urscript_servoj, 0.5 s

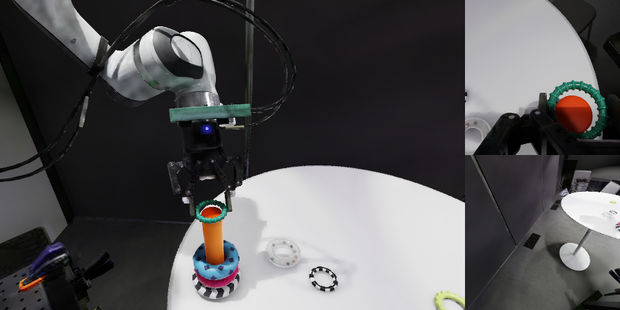R joints 8 10 -13 -129 -37 114 -43, 436 -178 203, -34 -56 -76, -87 49 2, 64. Camera 205 -488 536, 59 64 -49, 73 -68 -1
servoj([0.1345, 0.1725, -0.2354, -2.2439, -0.6434, 1.9836, -0.7545])
rq_move(70)

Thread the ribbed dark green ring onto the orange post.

servoj([0.1287, 0.2680, -0.2430, -2.2534, -0.6560, 2.0992, -0.6946])
rq_move(185)
